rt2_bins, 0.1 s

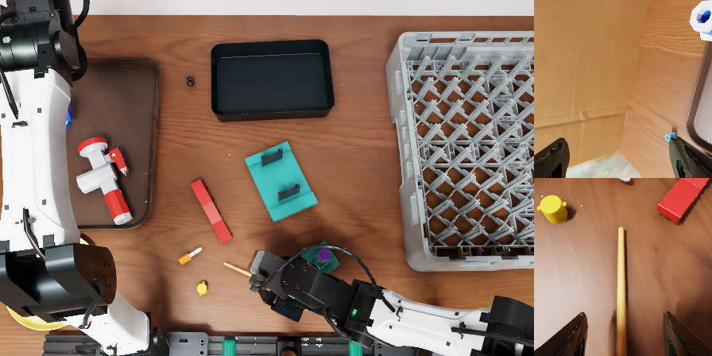R 133 46 41, 28 64 -71, 92 -39 1, 44. L 373 444 333, 15 82 -55, 17 -57 -80, 58. Camera 29 38 898, 34 1 -94, 1 -100 0

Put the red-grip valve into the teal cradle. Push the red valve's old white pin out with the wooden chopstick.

0 128 128 128 128 128 128 131 125 129 122 117 121 137 92
